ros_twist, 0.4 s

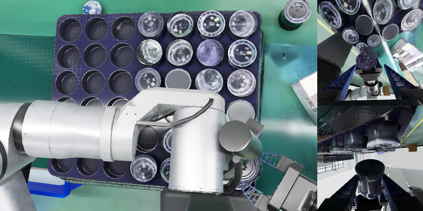R 208 -85 212, 46 83 -32, -87 49 3, 63. L 229 -76 274, -16 -27 -95, 83 -55 2, 87. Camera 299 -1 901, 7 16 -98, 0 -99 -16

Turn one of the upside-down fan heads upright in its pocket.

right_twist: {linear: {x: -0.001, y: 0.000, z: 0.000}, angular: {x: 0.00, y: 0.00, z: 0.00}}
right_gripper: {position: 0.050}
left_twist: {linear: {x: -0.026, y: 0.003, z: -0.035}, angular: {x: 0.00, y: 0.00, z: 0.00}}
left_gripper: {position: 0.088}
